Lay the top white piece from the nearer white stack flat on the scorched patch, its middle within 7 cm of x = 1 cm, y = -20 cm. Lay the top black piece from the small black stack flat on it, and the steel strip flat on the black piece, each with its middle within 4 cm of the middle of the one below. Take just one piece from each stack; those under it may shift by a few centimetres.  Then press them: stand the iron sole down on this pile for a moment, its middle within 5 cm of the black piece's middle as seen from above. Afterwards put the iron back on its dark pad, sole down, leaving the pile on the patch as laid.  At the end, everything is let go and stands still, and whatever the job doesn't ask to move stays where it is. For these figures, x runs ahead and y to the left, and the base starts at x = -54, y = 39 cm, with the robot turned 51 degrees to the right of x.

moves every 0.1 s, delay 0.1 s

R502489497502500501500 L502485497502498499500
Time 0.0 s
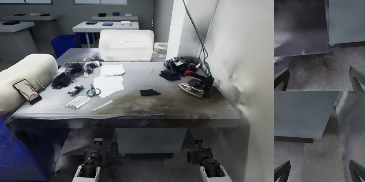C536 R586691362508562578599486501089e577658210 L445694360495566575599511497089e452658210 E500536

R504479494503500502500 L503467497504496498500
R504475494504500502500 L506458496505496498500
R504482493503500502500 L507459496505496497500
R502484494502499502500 L506460495504496497500
R503485493502499502500 L505460495504495497500
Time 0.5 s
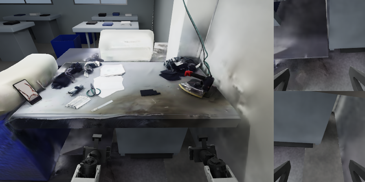C536 R587681360507558581599488500089e578658208 L447679358492562578600510502089e456658207 E500536

R504484494502500502500 L506459495505495497500
R504482494503500502500 L506459495505496497500
R501490496 L504475497503498498500e503500499
R501491496 L502474497503497498500e502500500
R502487496502500502500 L503469496503496498500
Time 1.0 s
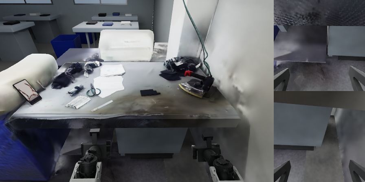C536 R589674358505555583599490500089e579657205 L449663355489557581599506510089e462658205 E500536

R504484494503500502500 L504458495505496498500
R503489496 L505471498504498498500
R501487495502499502500 L507467498504496497500
R502478494503499503500 L508455497505494497500e505500508
R504474492504500503500 L511447498505496497500e437499515
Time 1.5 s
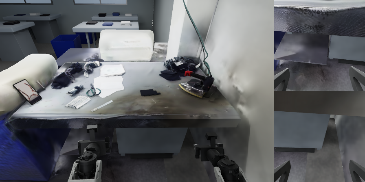C536 R590668356504552585600492500089e579657203 L449652352485555582599504515089e465658205 E500536

R506473492504500502500 L515453501502501497500
R503474492504500502500 L503458500497501501500e383488537
R503474492504499503500 L503452498494502502500e381481549
R503474493504499503500 L513445499493504501500e397469549
R504474493503500502500 L516442499494506500500e416459544
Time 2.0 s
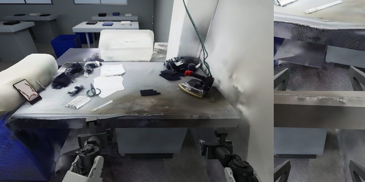C536 R592653353502545589600496500089e580656199 L454637351484553583598499520089e446656211 E500536

R501482495 L510452498492504502500e439455532
R501479496502500502500 L509454499495505501500e456455525
R500483498e504466491 L506467501495502502500e480461512
R501480496502500502500e504466490 L504468503499502501500
R502486496 L506477502498501499500
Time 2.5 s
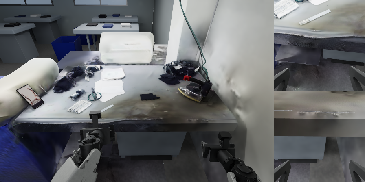C536 R595648349502541591600499499089e580649194 L459624350488559580599501514089e427645220 E500536

R501491497 L505484501496500499500
R502485498501499501500 L505477503498500500500
R501488498 L506479502497500500500
R501482497 L509472502498502499500
R501484498 L506476502496500499500
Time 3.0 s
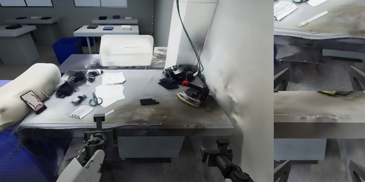C536 R595662349500540592600499500089e582655192 L462638350489562577599501514089e430652219 E500536

R501480498501500500500 L508471503498502499500
R501487498 L506477502496500500500
R501482497 L509472502498502499500
R501486497 L506476502498501499500
R500491498 L502481503497499500500
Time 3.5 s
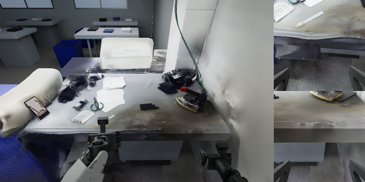C536 R595668350501539592600499499089e580655192 L463643351491566574599501511089e428651221 E500536

R500485499501500500500 L507476503498501499500
R500488498 L507478502496500499500
R501482497501499500500 L510471503498502498500
R500485498 L506475503497500500500
R501481498501500501500 L508469505499502499500
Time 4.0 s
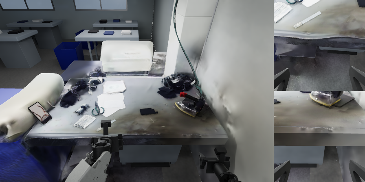C536 R595675348501537593600499499089e579654189 L466649350493570571600501509089e428651220 E500536

R500487498 L507475503496501500500
R500481498 L509471505498503498500
R500485499 L505476504498501499500
R500490499 L503480504497499501500
R500486499501500500500 L506477505497501500500
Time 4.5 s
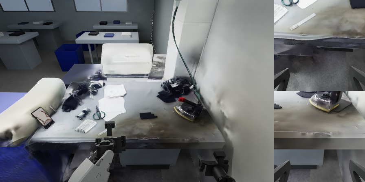C536 R595685346503536593600499497089e575656188 L468657351497573568600500505089e425654223 E500536

R499486499 L508479504495501500500
R499480499 L511471506497503498500
R499484500 L507473506496500500500
R500480499501499500500 L505475506494504501500
R501476499 L506479505491509503500
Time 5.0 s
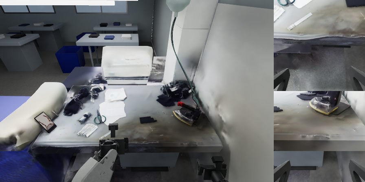C537 R597691345501535594600499499089e579654188 L474661350498577563600499504089e427650224 E500536

R501471498502500501500 L505477507490513503500
R501471499 L495473513492512505500
R500479499 L493474514495508504500e459453539
R500483499501500500500e500494497 L494477514496507503500e459457540
R501486499e501502496 L498484510496508502500e463464539
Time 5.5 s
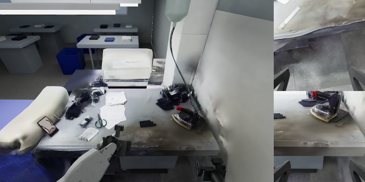C536 R598692346500533594600499500089e580655189 L477668352507586551599502485089e410639239 E500536

R501488499e501505496 L500487509496508501500e470470535
R501492499 L498487511498507501500e477474530
R501497499 L497488512500504501500
L498489511498506501500
R501503499 L504491509494511501500e478459538
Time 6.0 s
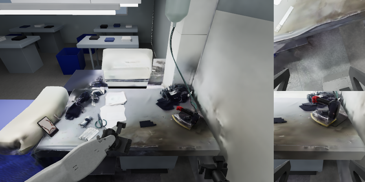C536 R597687346500531595600499500089e580655188 L478667353510590543596502473089e398626251 E500536

R501503499 L505492507495510501500e478457537
R501502499 L498486514497508502500e480455536
L497485515497508501500e482454536
R500502499 L497487514498505501500e487467526
R500502500 L498488511e492479517
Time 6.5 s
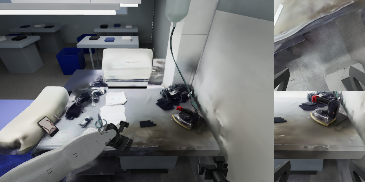C536 R598687346500532595600499500089e580655188 L480667353514593534592500461089e393614262 E500536

L499490509
L501491507
L502496502
L502497501
L502497502
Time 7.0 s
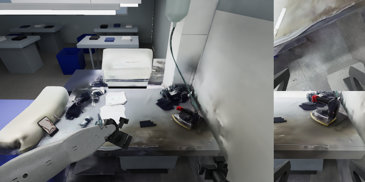C536 R598687346500532595600499500089e580655188 L479664356514593534592501460089e391608266 E500536

L501498501
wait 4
B504502500
B509504500
B513506500
B517508500
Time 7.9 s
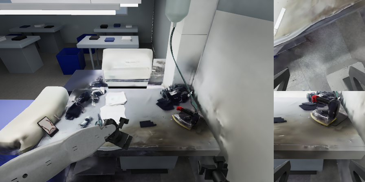C536 R598687351500532595600499500089e580655193 L480664361514593533592501460089e391609271 E500536

B518509500
B518509500
B518509500
B518509500
B518509500
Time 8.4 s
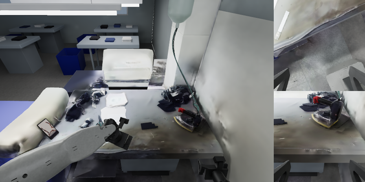C535 R598684350500532595600499501089e581651191 L480660359514593534592501460089e392605268 E500536

B518509500
B518509500
B518509500
B518509500
B518509500
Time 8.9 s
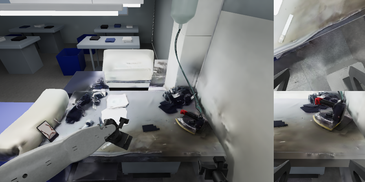C535 R603686353500532595600499500089e586654195 L485663362514593534592501460089e397608272 E500536

B518509500
B518509500
B518509500
B518509500
B518509500
